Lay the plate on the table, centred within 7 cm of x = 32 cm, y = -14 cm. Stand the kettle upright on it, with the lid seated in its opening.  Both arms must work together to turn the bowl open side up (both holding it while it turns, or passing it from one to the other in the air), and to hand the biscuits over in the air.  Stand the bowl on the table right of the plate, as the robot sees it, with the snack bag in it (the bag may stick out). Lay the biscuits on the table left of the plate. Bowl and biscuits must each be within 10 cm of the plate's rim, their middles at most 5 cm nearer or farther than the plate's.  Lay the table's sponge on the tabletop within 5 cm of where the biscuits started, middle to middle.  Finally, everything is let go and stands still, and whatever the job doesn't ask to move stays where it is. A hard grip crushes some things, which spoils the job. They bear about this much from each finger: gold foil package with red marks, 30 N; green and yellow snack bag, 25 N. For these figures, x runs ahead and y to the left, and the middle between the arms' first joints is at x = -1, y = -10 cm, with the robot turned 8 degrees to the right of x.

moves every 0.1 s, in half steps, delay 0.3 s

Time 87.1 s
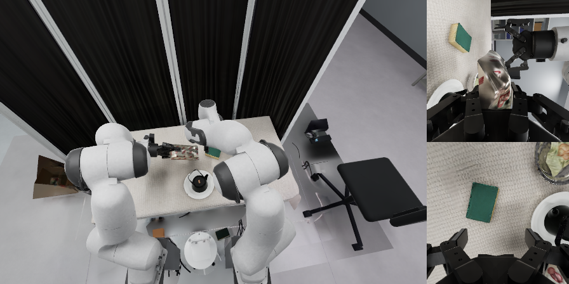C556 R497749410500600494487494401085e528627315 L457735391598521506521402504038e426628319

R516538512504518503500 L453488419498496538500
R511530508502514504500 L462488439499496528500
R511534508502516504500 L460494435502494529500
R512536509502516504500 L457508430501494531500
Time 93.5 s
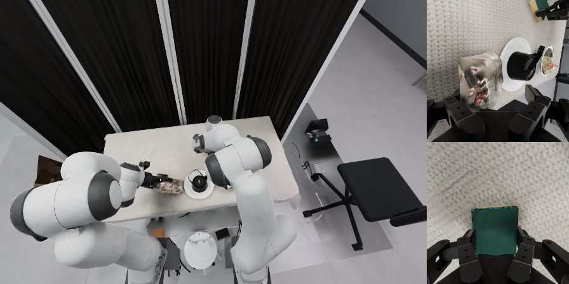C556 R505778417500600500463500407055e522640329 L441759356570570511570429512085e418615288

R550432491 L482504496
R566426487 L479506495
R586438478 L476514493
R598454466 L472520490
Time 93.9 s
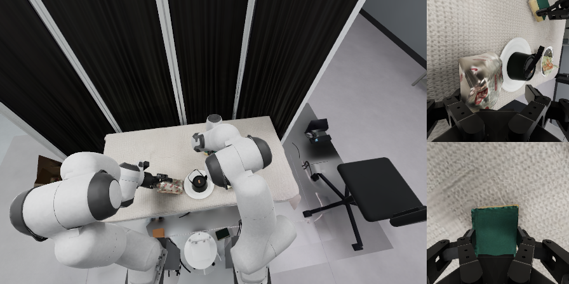C556 R505776417499600500463500407055e522639329 L441759356570570512569429511085e418615288

R608468459 L467526491
R584478458 L471524493
R583482461 L472528495
R584484463 L472532495
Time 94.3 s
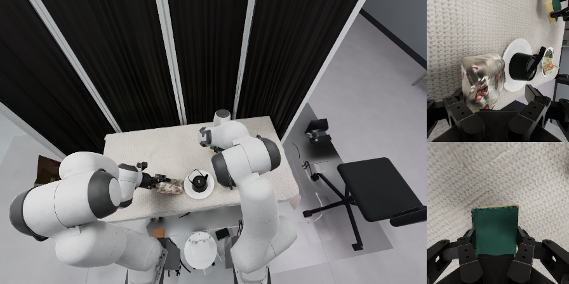C556 R516769419498600500462499407055e527635326 L438760355570570513569428511085e417615289

R594484464 L470536496
R578486468 L475532496
R583488468 L473532497
R585492467 L473532497
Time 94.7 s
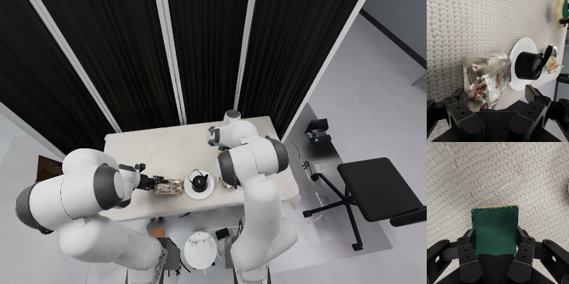C556 R528769416498600499462498407055e532633325 L435763354570570512569429511085e418616294

R591494466 L471534498
R574494468 L476528497
R566514470 L468526495
R558534473 L460522494
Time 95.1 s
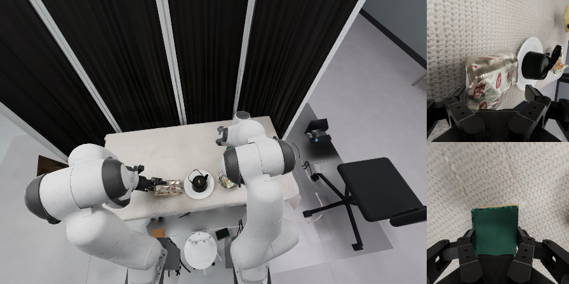C556 R540769414499600498463498407055e536632325 L432767354570570512569429511085e419618300

R537544475 L450510493
R521554479 L444500490
R507542487 L445472487
R500526491 L447450483
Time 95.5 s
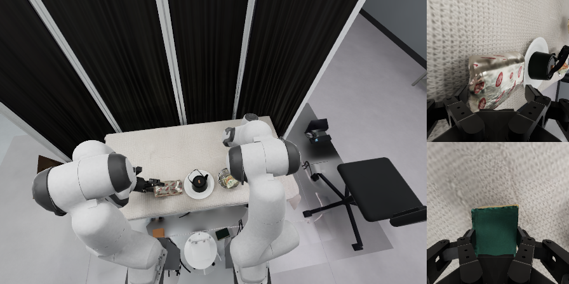C556 R551772412499600499463498407055e539632326 L428771354570570512570429511085e419620304

R499512494 L463452486
L477438492
L489434492
R501498497 L494434489
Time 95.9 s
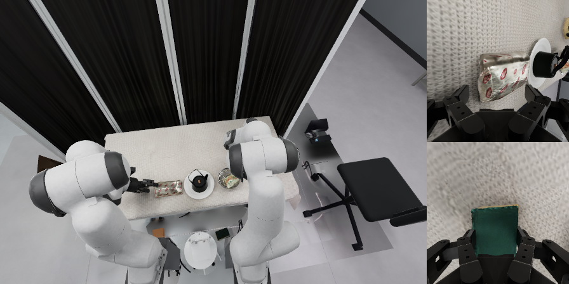C556 R553778410499600498463498407055e540634329 L420769353570571512570429510085e417620304

R502498495 L498438488
R501500493 L500450484
R500500491 L503458480
R498498492 L503464480
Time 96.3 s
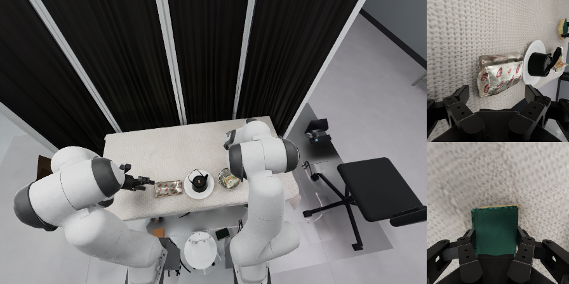C556 R553778411499600500463499407055e539634329 L416762354570571511570429510085e414617296

R497496495 L503468480
R498494496 L501468481
R499492498 L501468481
R499492498 L501468481
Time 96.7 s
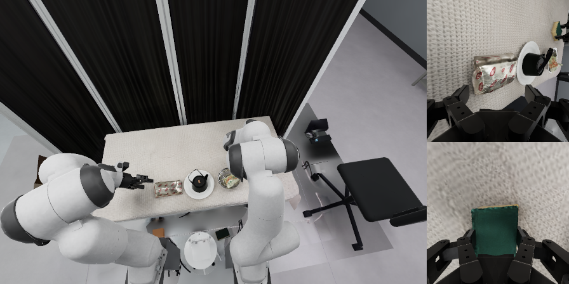C556 R553778410500600500463500407055e539634329 L416757354570570512569429510085e413616289

R499494498 L501472481
R499496498 L501478481
L501484481
L503488480
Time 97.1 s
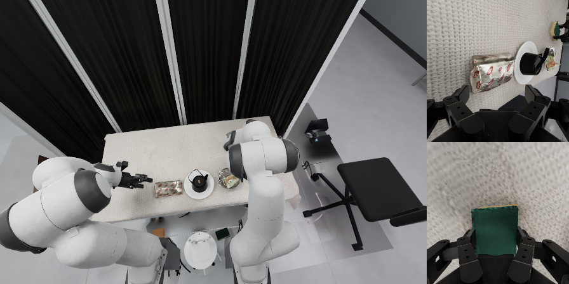C556 R553778410500600500463500407055e539634329 L416755354570570512569429510085e412615285

L503490480
L501490481
L501488486
L502490492
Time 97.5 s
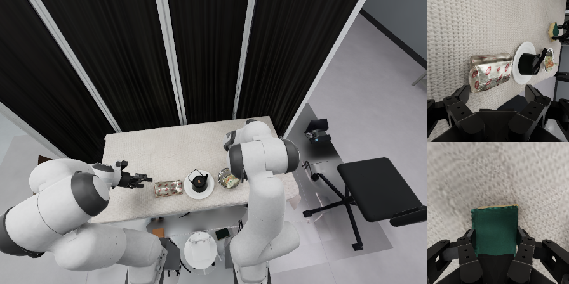C556 R553777410500600501463500407055e540633328 L416754354571570512569428510085e412615283

L503494496
hold
hold
L498506501
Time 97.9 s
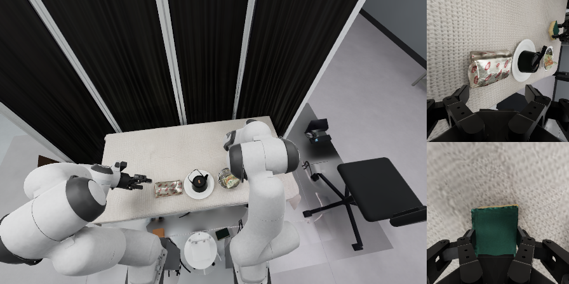C556 R553777410500600500463500407055e540633328 L416752351571570512569428511085e411615280

L496508502
L495508503
L495508503
L496506500
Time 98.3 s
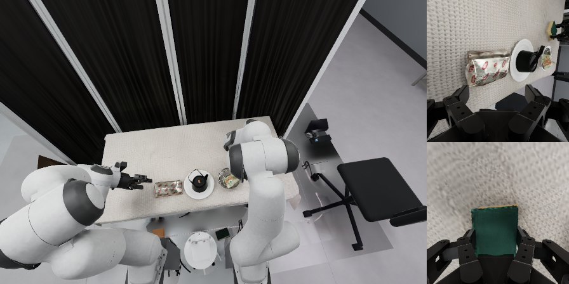C556 R553777410500600500463500407055e540633328 L417752351571569512568428511085e411615278

L496506500
L497506499
L497506499
R501500502500500500521 L497506499
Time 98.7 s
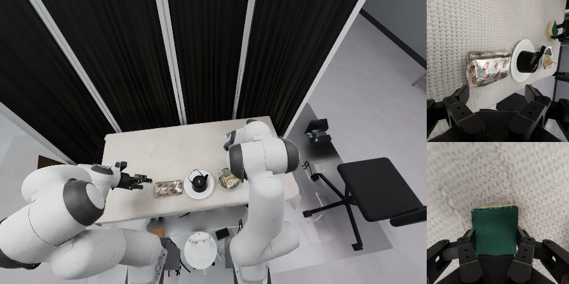C556 R553778410499600500463500407055e540633328 L417752351570570512569429511085e411615278

R501500502500500500521 L498504501
R501500502500500500519
R501500502500500500506
L498500505
L498498505
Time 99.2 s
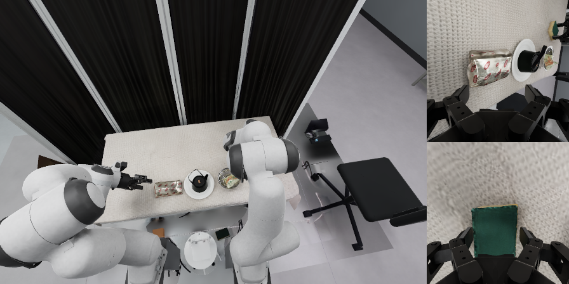C556 R553778410499600500463500407073e540633328 L416752351570570511569429512085e411615279

L500498504
hold
hold
hold
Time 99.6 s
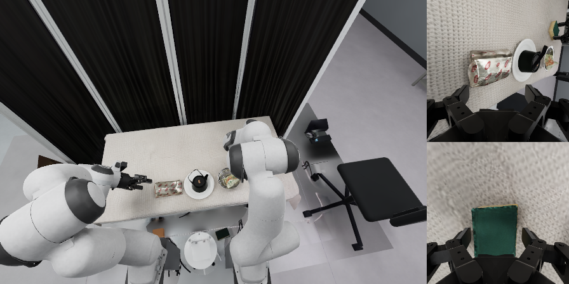C556 R553778410499600500463500407076e540633328 L416753351570570511569429512085e411615279

hold
R501486502
R501470502
R501430502
R502394499
R501366497
R499352494
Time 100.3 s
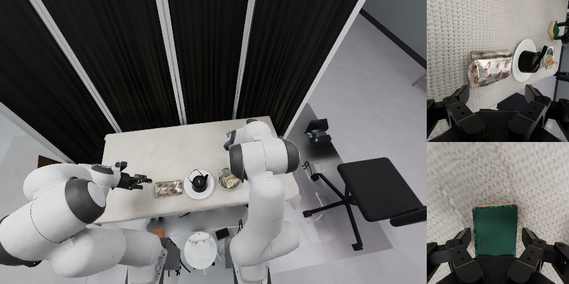C556 R553776410499600500463500407076e540632327 L416752351570571511570429512085e411615279

R499376489
R498408488500504496500
R501452486499504494500
R502486487498504492500
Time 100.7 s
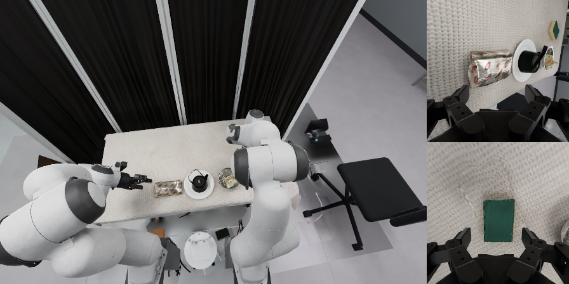C556 R553759412497600500465499406076e542626319 L416752351570571511570429512085e411615279

R505504488498506492500
R505510488498506492500
R506510490498506492500
R506510490498504492500
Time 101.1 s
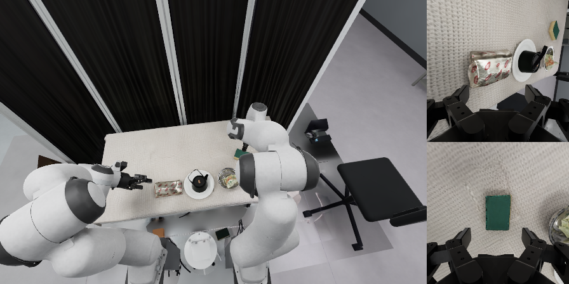C556 R552749411496600501465499406076e544622312 L416752352570571511570429511085e411615279

R502508492499504494500
R503506496
hold
R502502504
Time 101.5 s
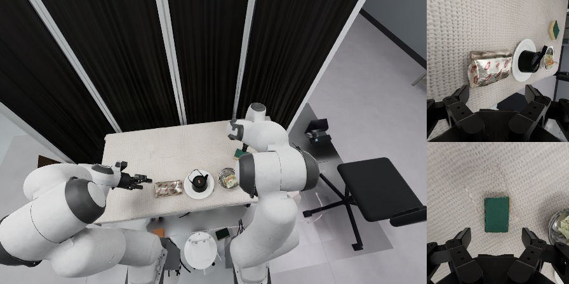C556 R553749410499600499464499407076e544622312 L416752351570570511570429511085e411615279

R502500504
R500500504
hold
hold
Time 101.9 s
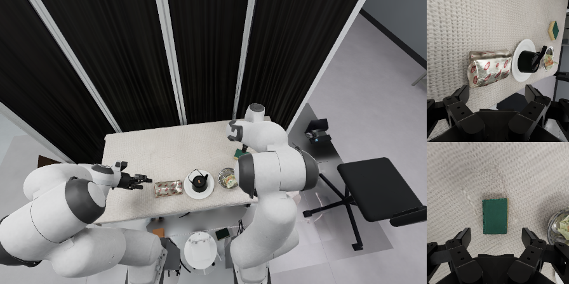C556 R553750410500600499463499407076e544622312 L416752352570570511569429512085e411615279

hold
hold
hold
hold
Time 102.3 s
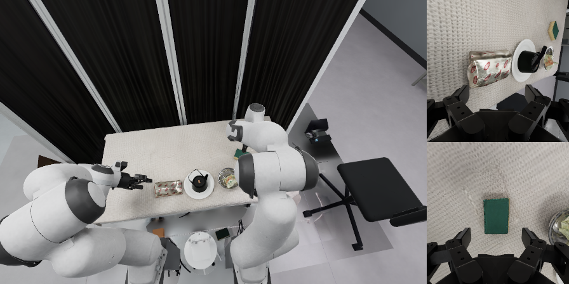C556 R553750410500600500463500407076e544622312 L416752352570570511569429512085e411615279

hold
hold
hold
hold
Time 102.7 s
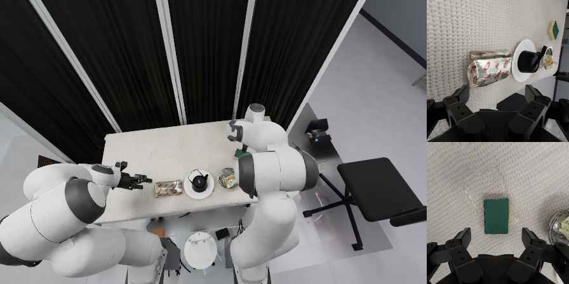C556 R553750410500600500463500407076e544622312 L416752352570570511569429512085e411615279

hold
hold
hold
hold
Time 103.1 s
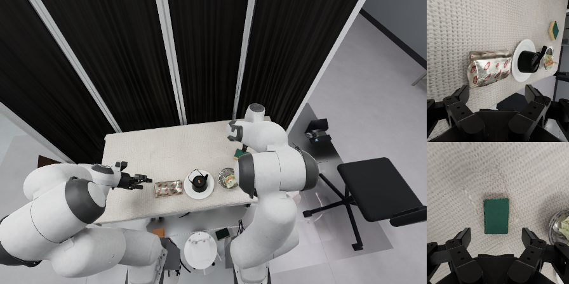C556 R553750410500600500463500407076e544622312 L416752352570570511569429512085e411615279

done
